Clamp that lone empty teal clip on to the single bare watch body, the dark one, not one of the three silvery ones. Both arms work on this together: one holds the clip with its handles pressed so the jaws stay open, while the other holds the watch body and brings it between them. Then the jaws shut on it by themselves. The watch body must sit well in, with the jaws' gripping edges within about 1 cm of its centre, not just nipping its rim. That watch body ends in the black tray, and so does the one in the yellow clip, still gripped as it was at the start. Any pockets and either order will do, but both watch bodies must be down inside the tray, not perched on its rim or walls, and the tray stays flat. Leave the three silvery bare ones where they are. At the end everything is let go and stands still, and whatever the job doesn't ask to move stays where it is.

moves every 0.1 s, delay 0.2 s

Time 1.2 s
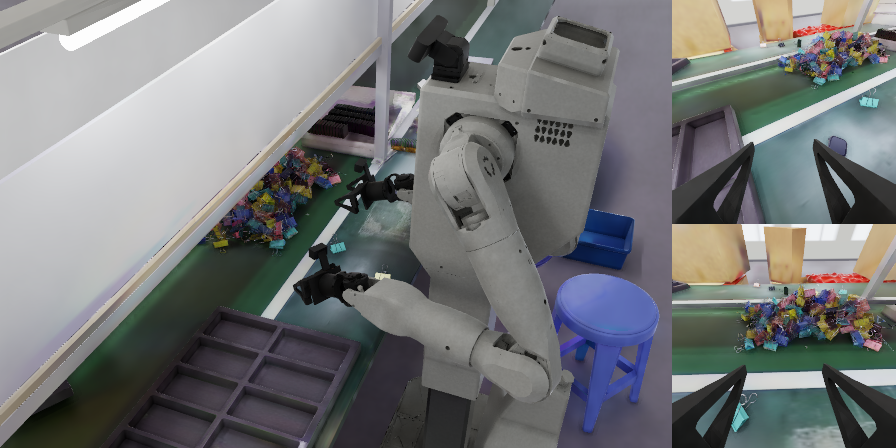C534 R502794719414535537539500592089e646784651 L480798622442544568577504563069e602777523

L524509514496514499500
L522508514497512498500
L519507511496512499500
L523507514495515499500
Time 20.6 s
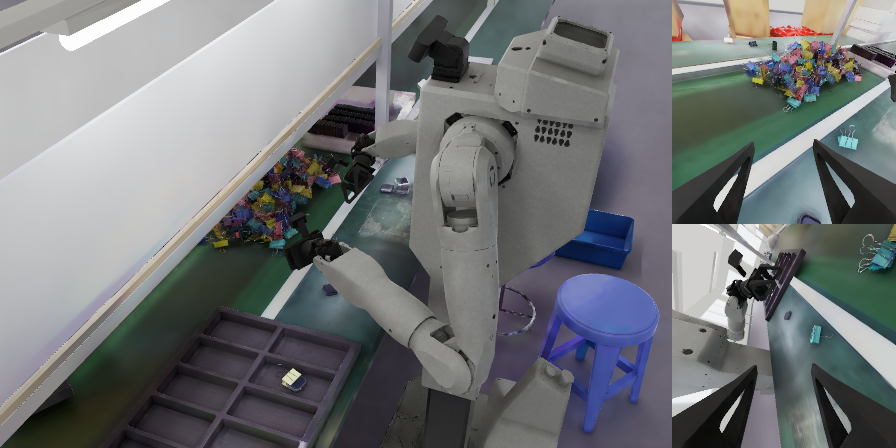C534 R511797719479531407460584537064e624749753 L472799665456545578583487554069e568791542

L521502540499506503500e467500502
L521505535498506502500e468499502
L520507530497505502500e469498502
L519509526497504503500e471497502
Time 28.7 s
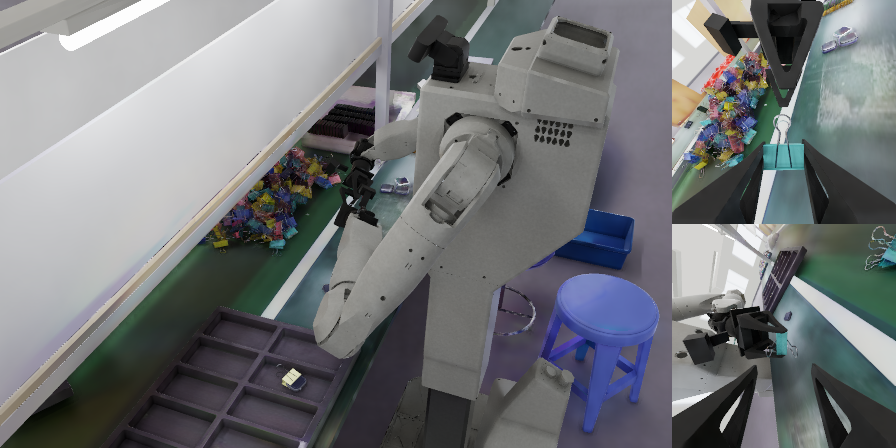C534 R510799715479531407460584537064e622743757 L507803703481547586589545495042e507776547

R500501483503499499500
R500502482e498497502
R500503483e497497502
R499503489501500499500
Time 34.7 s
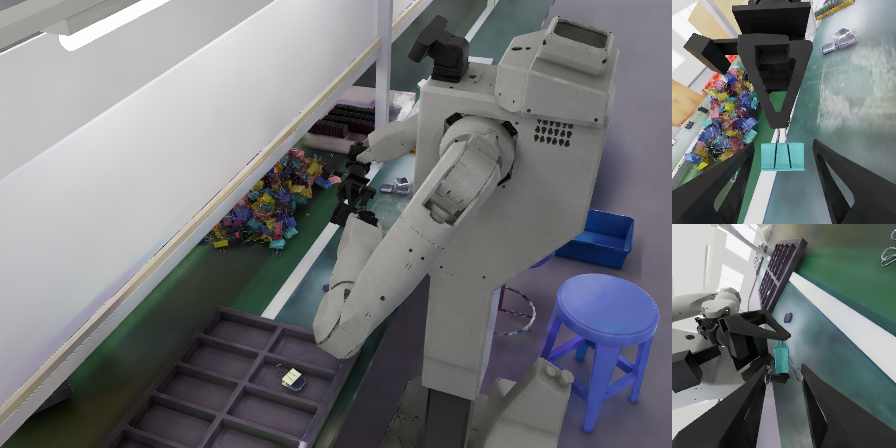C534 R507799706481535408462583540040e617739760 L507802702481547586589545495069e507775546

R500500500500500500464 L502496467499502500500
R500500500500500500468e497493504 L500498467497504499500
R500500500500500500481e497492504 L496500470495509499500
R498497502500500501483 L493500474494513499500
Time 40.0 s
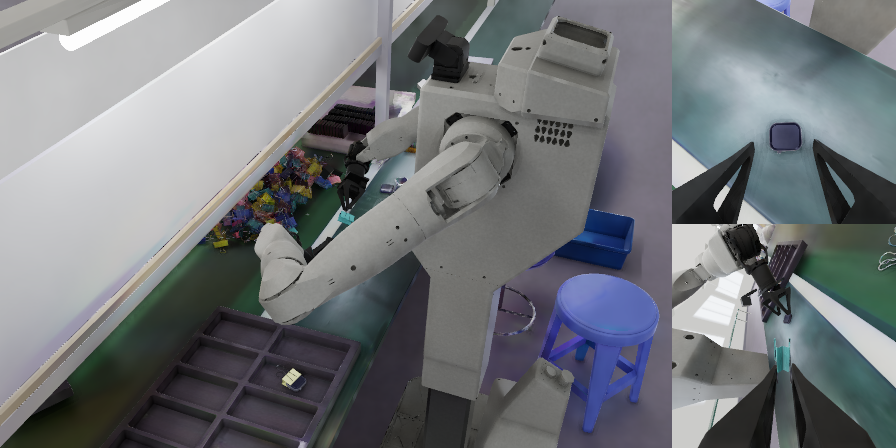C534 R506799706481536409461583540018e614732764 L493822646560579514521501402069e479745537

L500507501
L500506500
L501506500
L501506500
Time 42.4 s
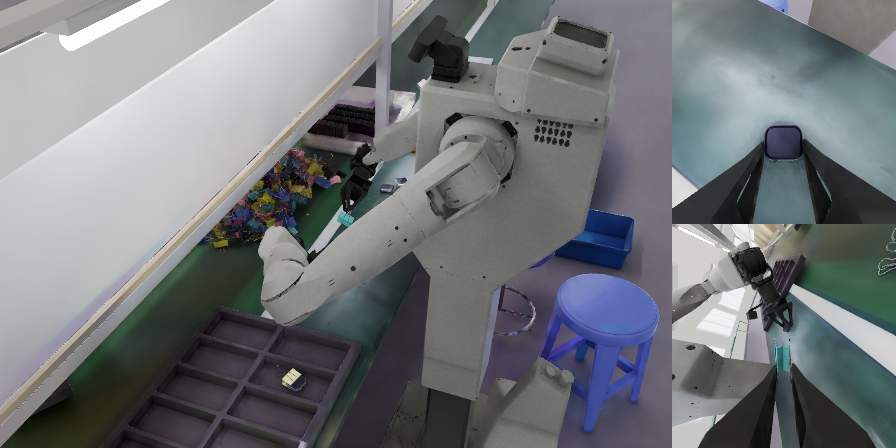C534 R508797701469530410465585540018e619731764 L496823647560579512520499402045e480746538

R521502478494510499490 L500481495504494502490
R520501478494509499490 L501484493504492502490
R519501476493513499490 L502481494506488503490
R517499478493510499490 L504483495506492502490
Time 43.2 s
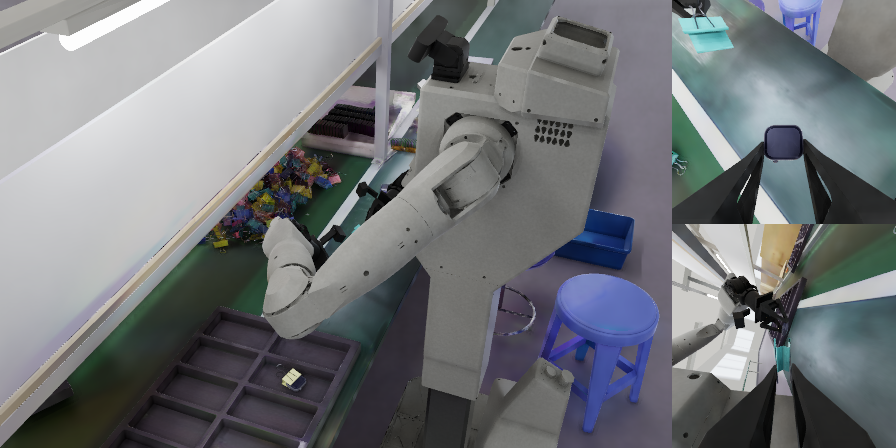C534 R521797682435512425480592532018e634727762 L496805645547579539544517412045e484739519

R518500474493514500490 L503485494506489503490
R515498478493510499490 L505487497505493502490
R513500474493506498490 L509492496502496501490
R505500475494509500490e510521486 L507494501502495501490
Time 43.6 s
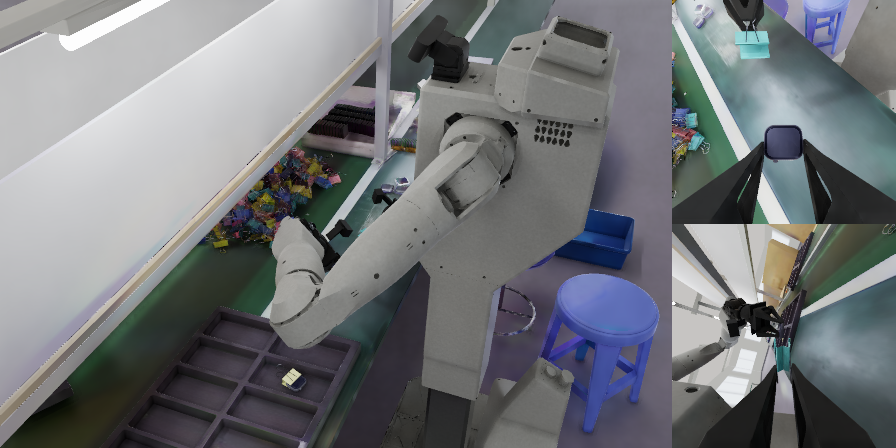C534 R527797674426507434484595528018e638728760 L498800643540578548552524418045e487737512

R492499475496508501490e506528484 L510493505503497501490
R490500470496504499490 L510496504
R491500478 L505499503
R489498486 L502499502
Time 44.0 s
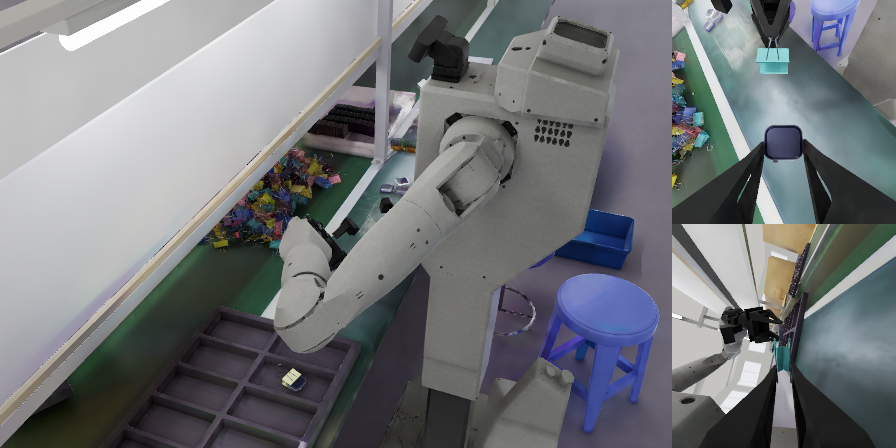C534 R527798666419504441488596524018e640734756 L501798643537577552556526421045e489736508

R488499492 L501498502
R488499492 L501498502
R490498492 L501498501
R493500493 L501499501
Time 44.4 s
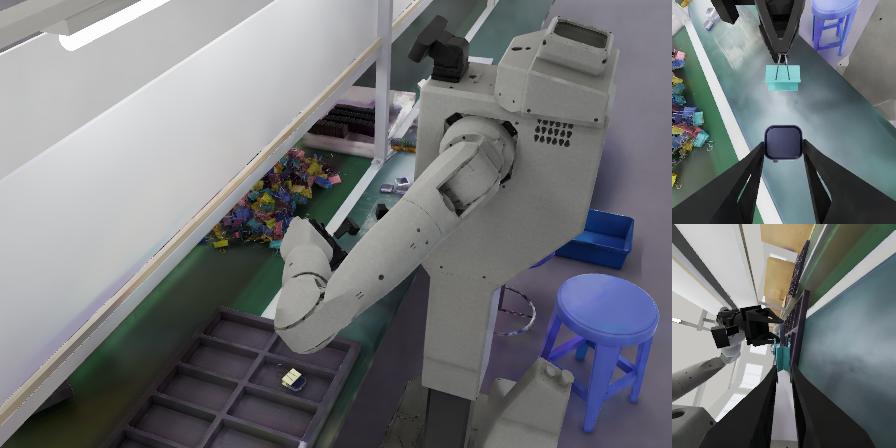C534 R523798660419504442488597522018e639741753 L501799643536578552556526422045e489736508

R496500496
R495501496
R495501496
R494500495
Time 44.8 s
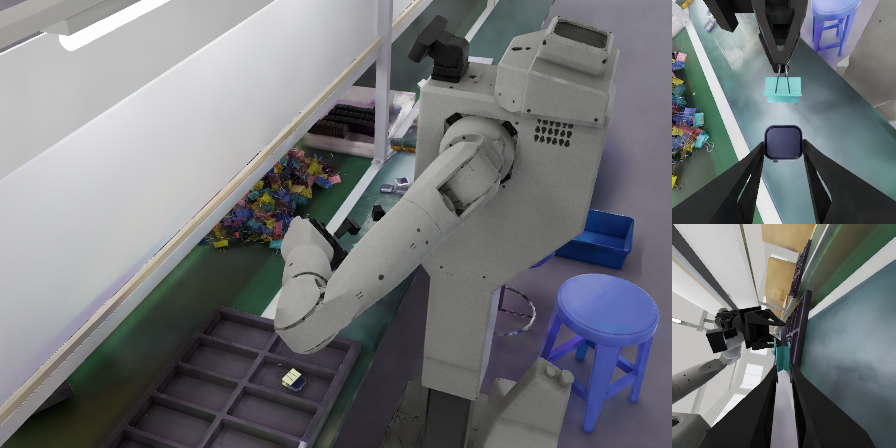C534 R521798658419503442488597522018e637744752 L501798643536577552556526422045e489736508

R495500495
R497500497
R498500498
hold
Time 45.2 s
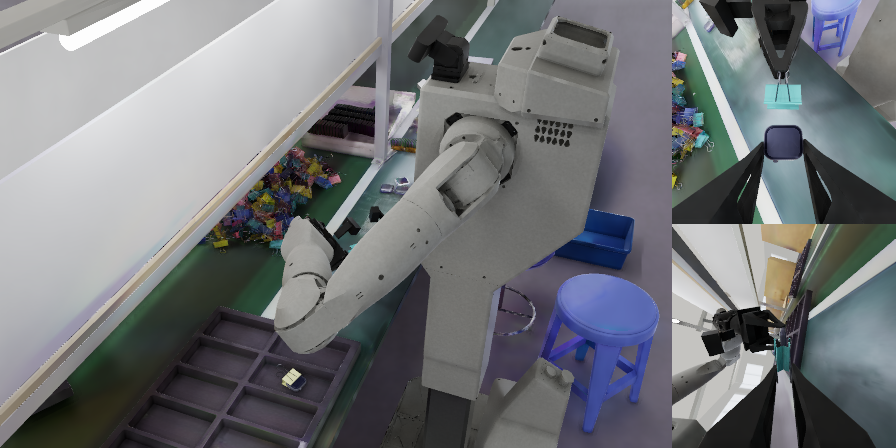C534 R519798657419503442488597522018e637746751 L501798643536577552556526422045e489736508

hold
hold
hold
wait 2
L502500501
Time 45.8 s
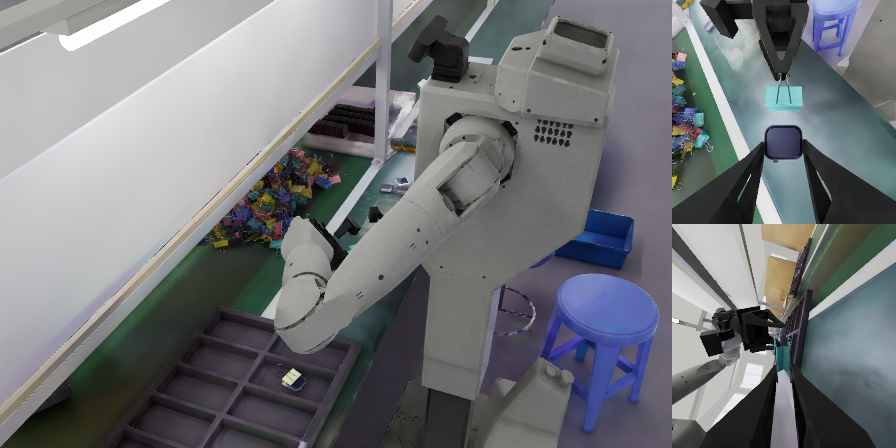C534 R518798656419503441488597522018e636746751 L501798644536577552556527422045e489736509

L504500502
L507499504
L510499505499501499490
L511499506
L511499507
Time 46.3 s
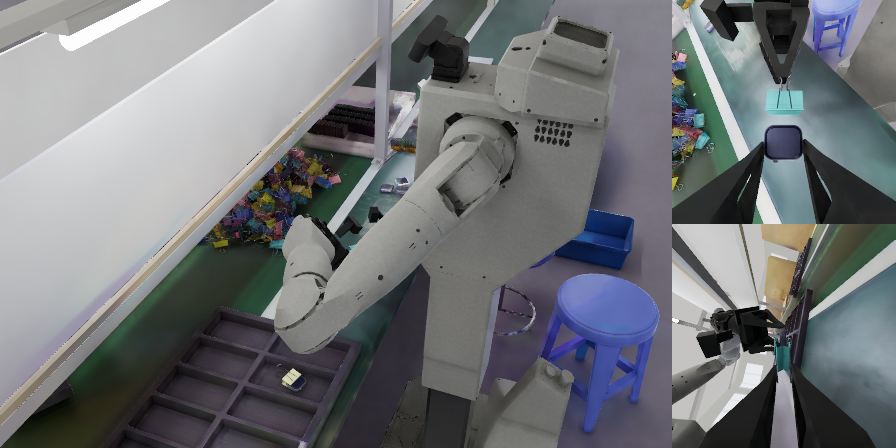C534 R518798656419503441488597522018e636746751 L502798645536577552556527422045e489737509

L509500505
L508501503
L507501503
L507501503
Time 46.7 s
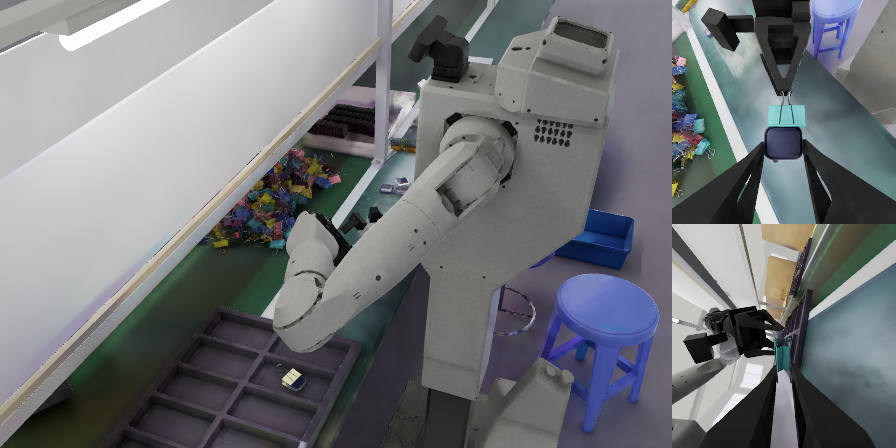C534 R518798656419503441488597522018e636746751 L506797647536577552556526421045e488738512

L505501503
L505501502
L505501502
L504501501
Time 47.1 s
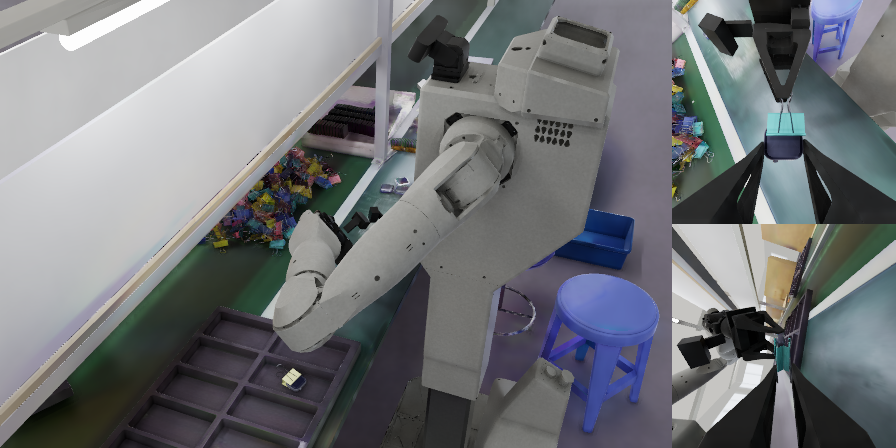C534 R518798656419503441488597522018e636746751 L507797648537577552556526421045e488739513

L503501500
hold
hold
hold
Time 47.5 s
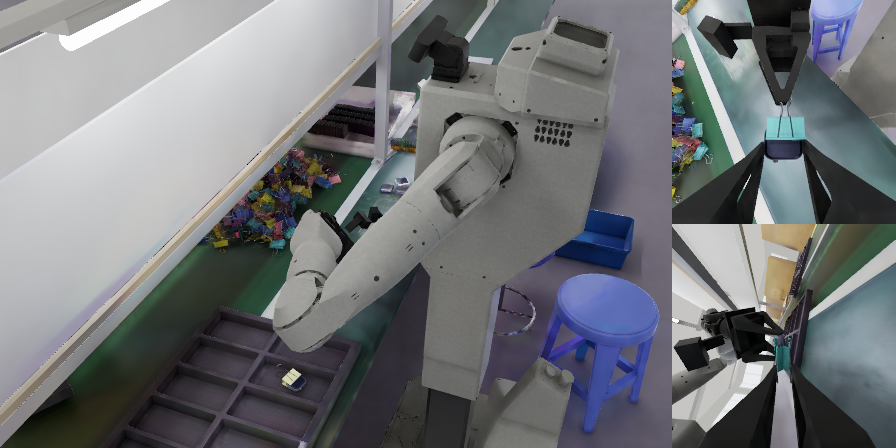C534 R518798656419503441488597522018e636746751 L508798649537577552556526421045e488740513

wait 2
R500500500500500500540
R500500501500500500540
R500500500500500500532
R501501500500500500511
hold
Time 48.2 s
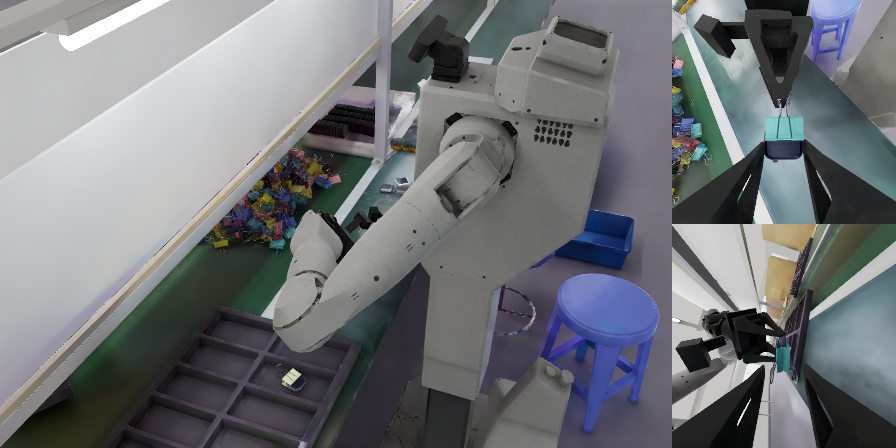C534 R518798656419503441488597522050e636746751 L509798649537578551556526421045e488740513

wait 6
R504500504 L495500496
R508500507 L490500492500501500490
R514501511 L484502481499504501490
R518502514 L479504470497506501490
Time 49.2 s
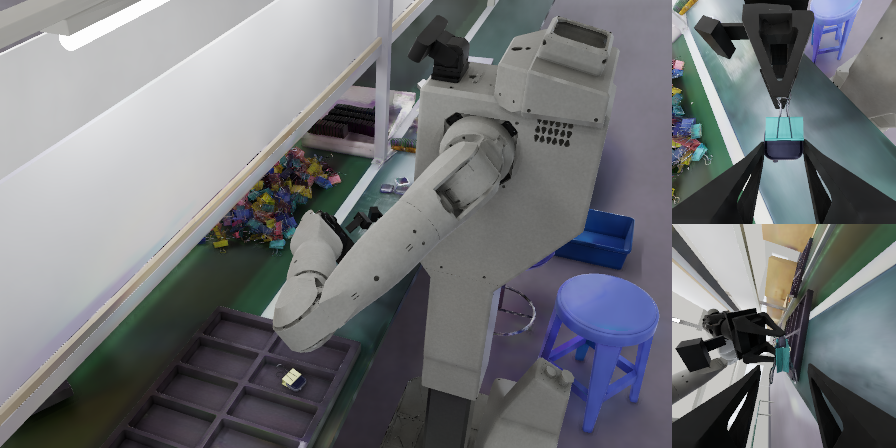C534 R519798657419503441487597522056e637745751 L509798648538577552555526421045e488739512

R513501510 L481503477497503501490
R509500506 L483504476497505501490
R507498504 L486505471496510501490
R507498504 L484505468496511501490
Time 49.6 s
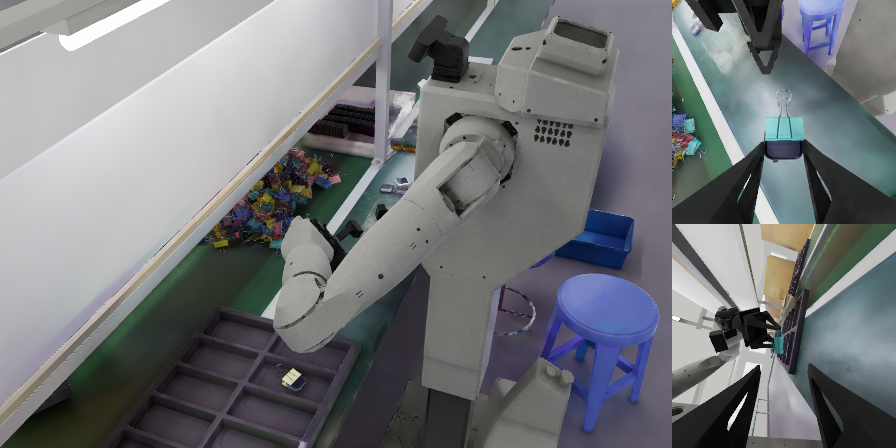C534 R524799662419504441488596523056e639740754 L502799638541579546549524416045e489734507

R504499503 L481506466496510501490
R502499502 L482507464495511501490
L484507464495511502490
L484506465495511502490
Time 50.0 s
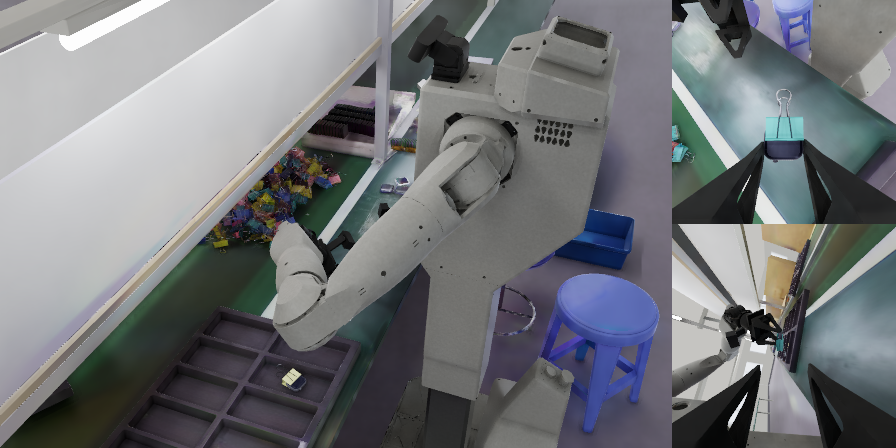C534 R526799662419504441488597523056e640738754 L498801628547581536535520408045e489731504

L484506464495512501490
L483507464495512501490
L484507465496511501490
L484506464495511501490
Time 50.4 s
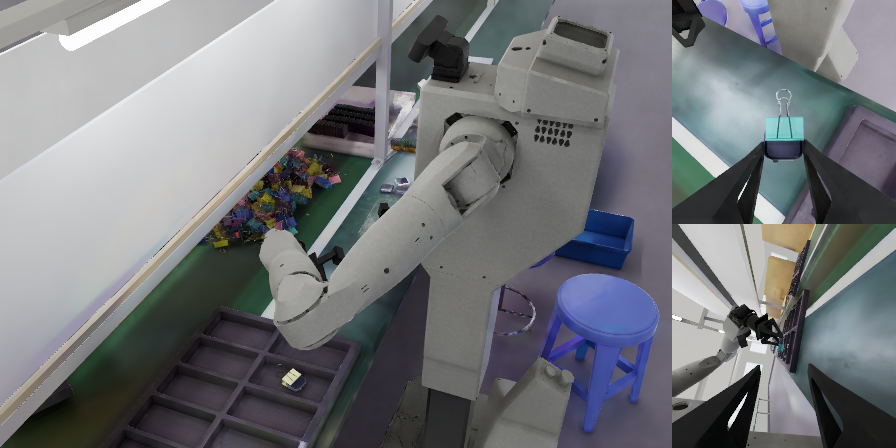C534 R526798662419503441488597523056e640738754 L493804614551583521518514403045e490727501

L485506463495511501490
L484507465495511501490
L485507467496511501490
L487507472496509501490
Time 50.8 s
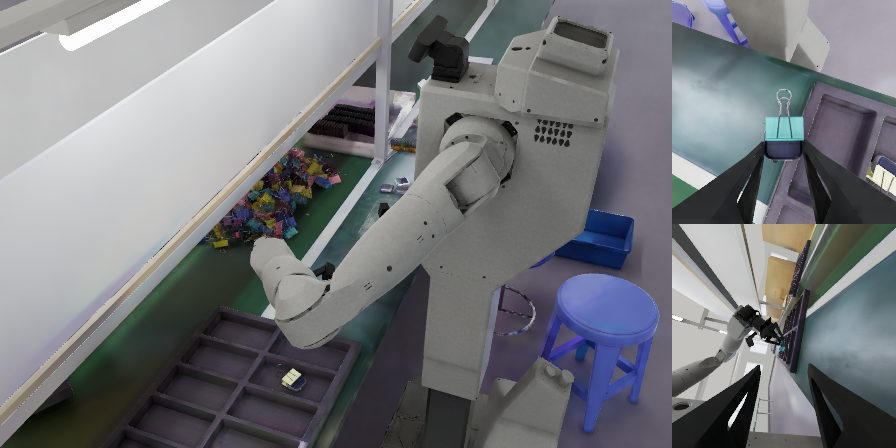C534 R526798662419503441488597522056e640738754 L488807600553585507501508400045e491724499

L491504480497506501490
L492505485498505501490
L493506487498504501490
L494507487498503501490
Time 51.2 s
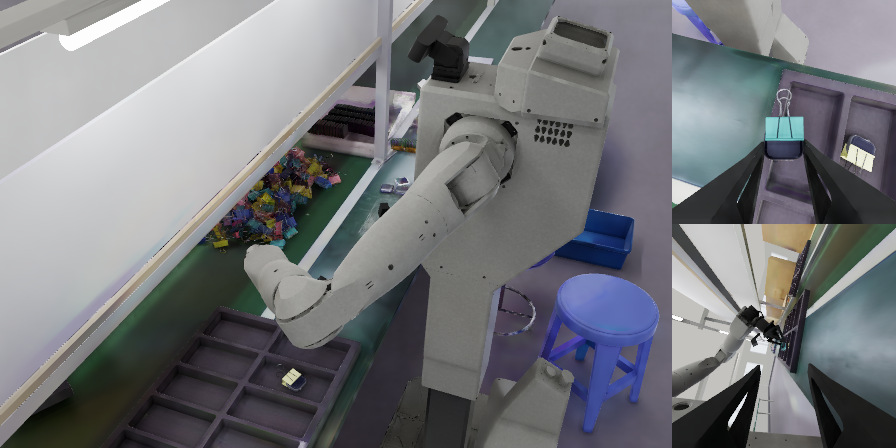C534 R526798662419503441488597522056e640738754 L484809590552585497488504401045e492723497

L495506489499503500490
L496505491499503500490
L497504492
L498505495
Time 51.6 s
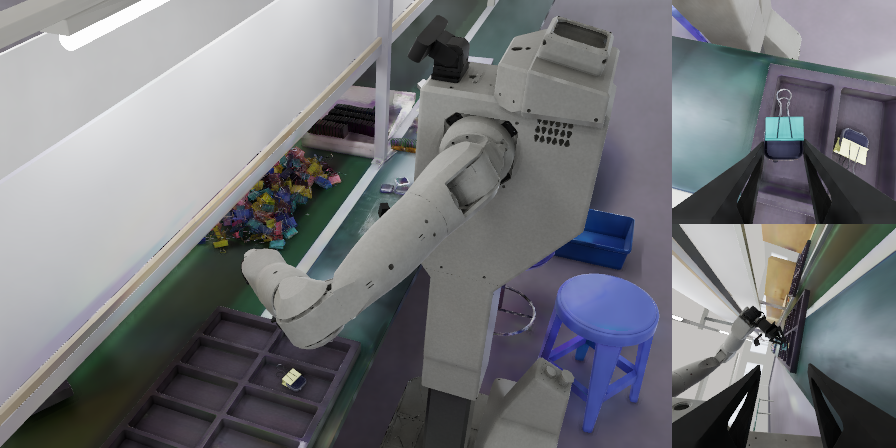C534 R526798662419503441488597522056e640738754 L482811587551586494484503401045e492723497

L498506496499501500490
L498508496
L500506498
L500503498
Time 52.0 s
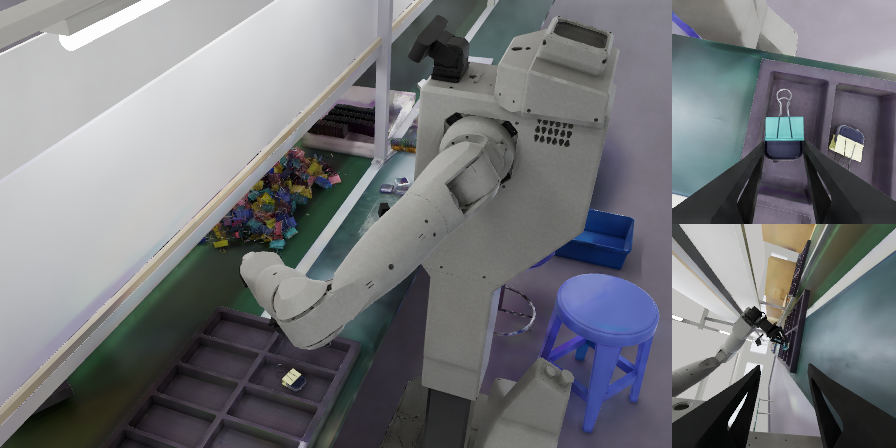C534 R526798662419503441488597522056e640738754 L481813584551586492483501402045e492723497

hold
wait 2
L500504501
L500508502
L501513502499501500490
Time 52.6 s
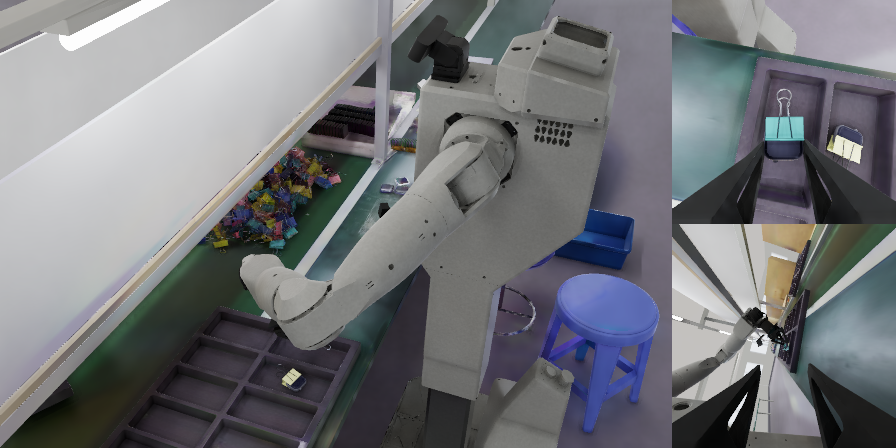C534 R526798662419503441488597522056e640738754 L481814584551586492483501402045e492724497

L502515502
L502512502
L501510501
L500509500
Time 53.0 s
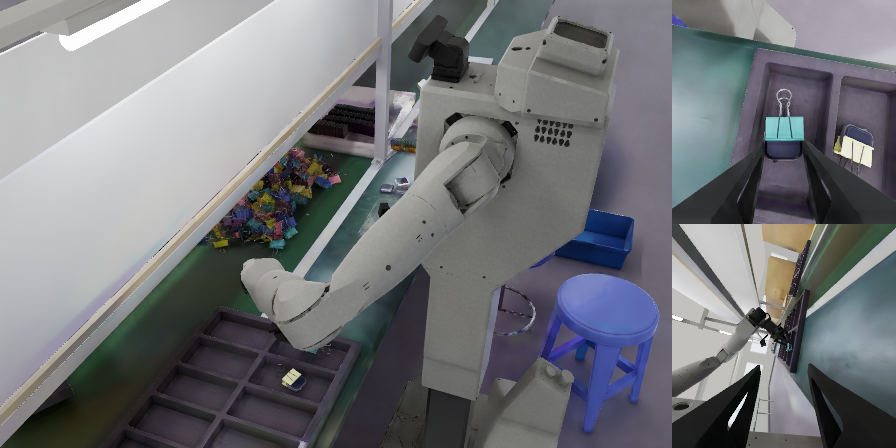C534 R526798662419503441488597522056e640738754 L481819584550586491482500402045e491726499

L500509499
L501509500
L500506500
L500506500
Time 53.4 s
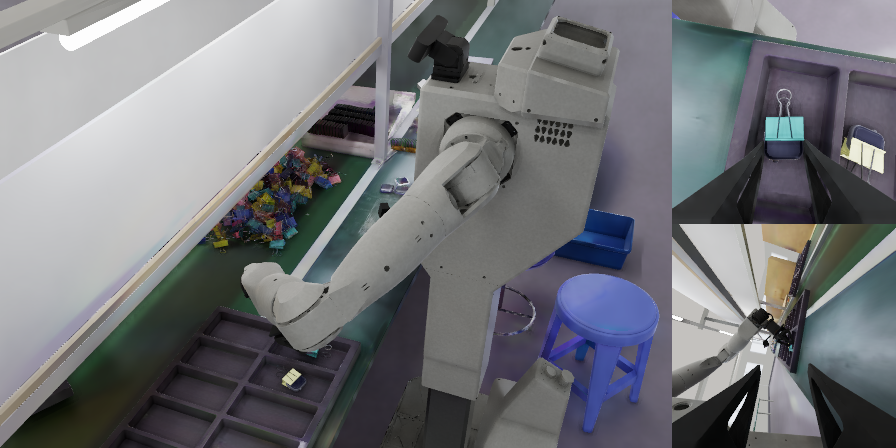C534 R526798662419503441488597522056e640738754 L481822584550586491482500402045e491727500

L500508500
L501507500
L501504500
L502503499
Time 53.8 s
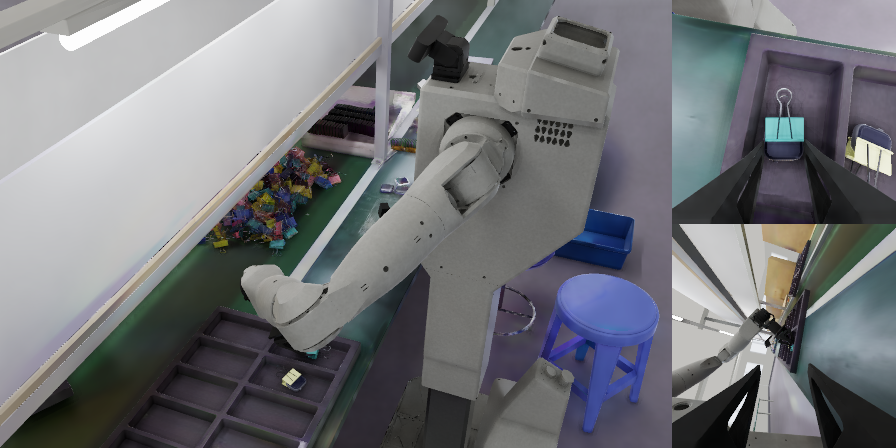C534 R526798662419503441488597522056e640738754 L480824585551586491482500402045e491728501

L502503499
L501503499
L501503499
L501503499
L501503499
L502503499
L501502499500500500514
L501502499500501500511
L502501499500501500510
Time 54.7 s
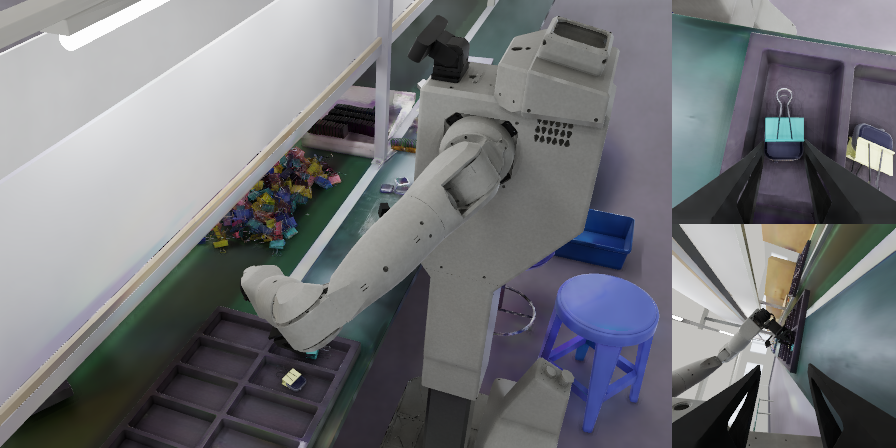C534 R526798662419503441488597522056e640738754 L480824585551586491482500402045e491728501

L501498500
L498490501
L498484500
L499473501
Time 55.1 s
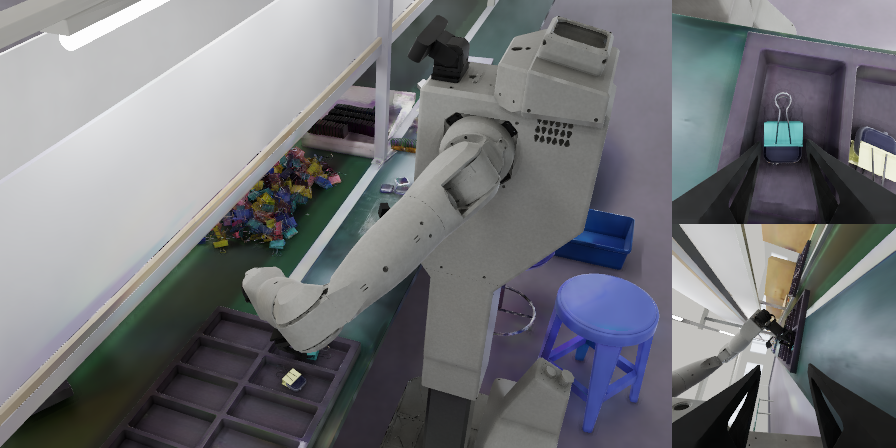C534 R526798662419503441488597522056e640738754 L481825584551586490481500402053e491728500

L497464500
L494460499
L494459500
L495468500
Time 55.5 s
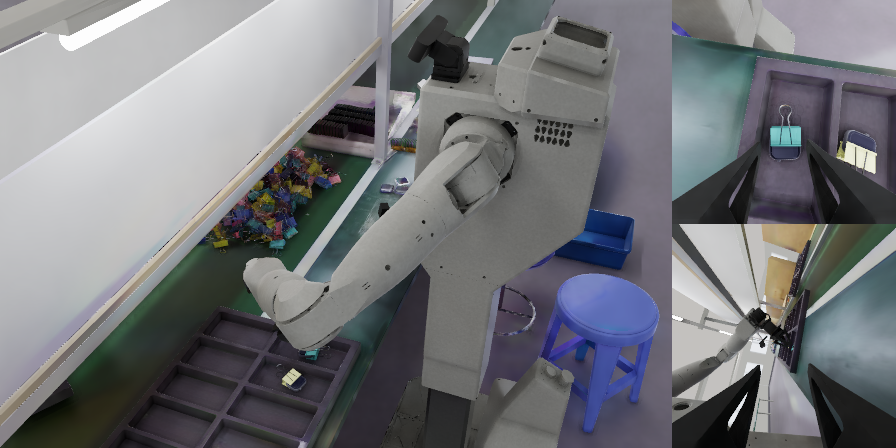C534 R526798662419503441488597522056e640738754 L483814585552585490480500402053e491724498

L496476500
L497487500
L498493500
L499496500
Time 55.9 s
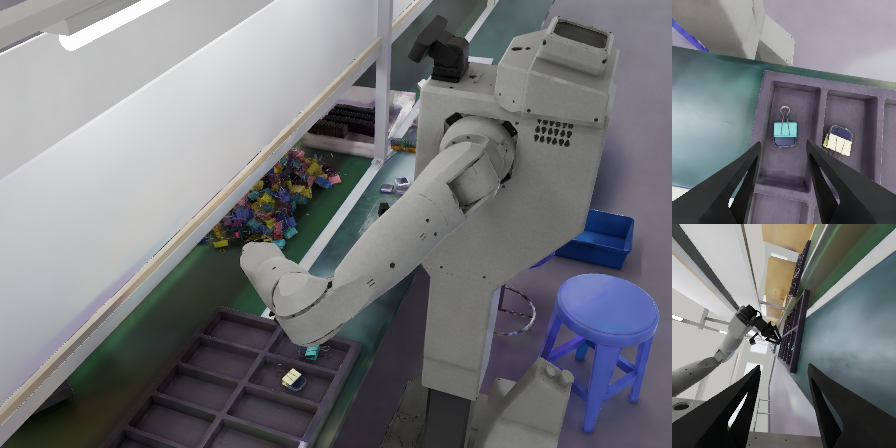C534 R526798662419503441488597522056e640738754 L482806585551585490481501402053e492721496

L499496500
L499497499
L499498499
hold
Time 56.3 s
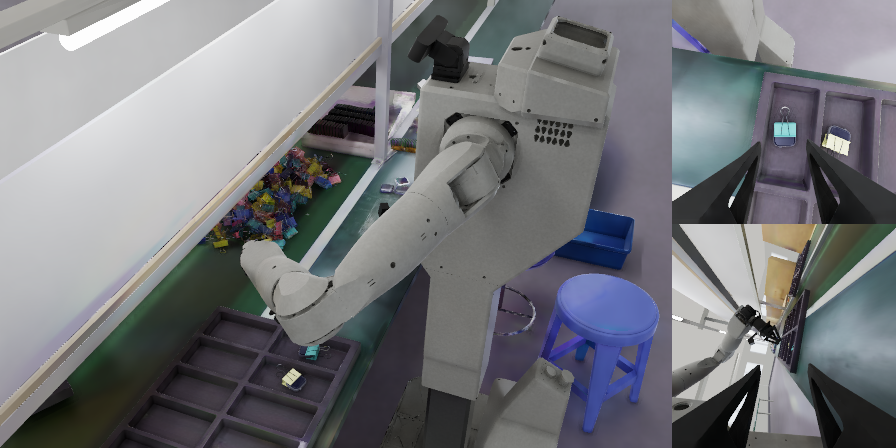C534 R526798662419503441488597522056e640738754 L482805585551585490480501402053e492720496

hold
hold
hold
hold
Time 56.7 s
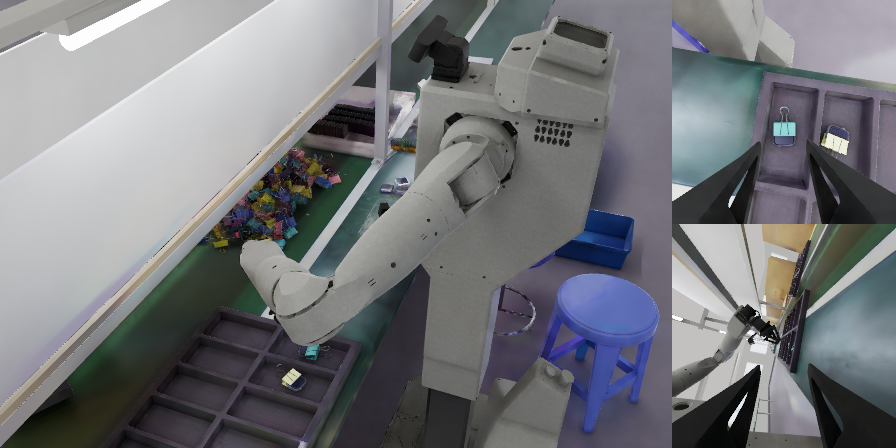C534 R526798662419503441488597522056e640738754 L482804585551586490480500402053e492720496

hold
hold
hold
hold
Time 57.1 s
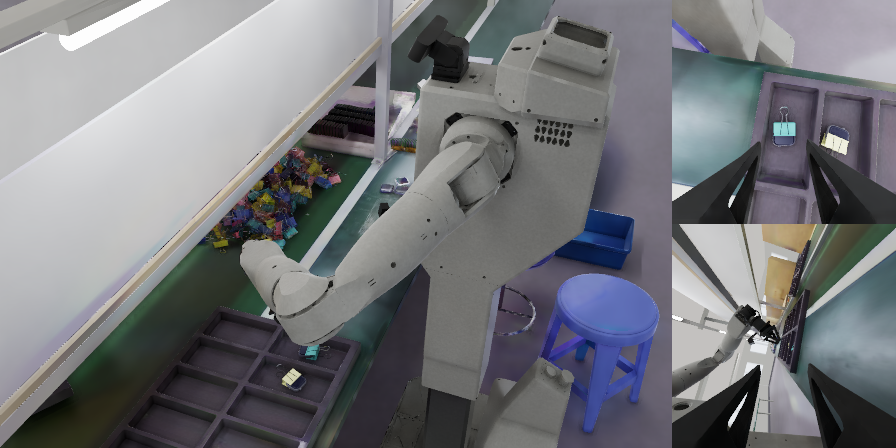C534 R526798662419503441488597522056e640738754 L482804585551586490480500402053e492720496

hold
hold
hold
hold
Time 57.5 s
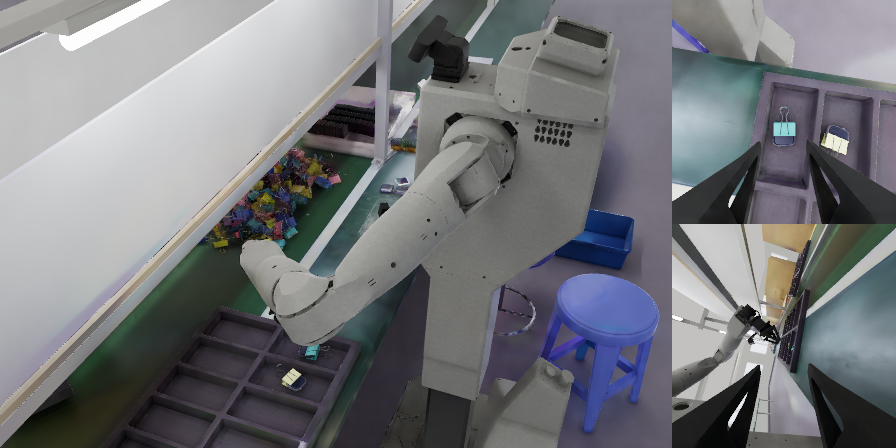C534 R526798662419503441488597522056e640738754 L482804585551586490480500402053e492720496

done
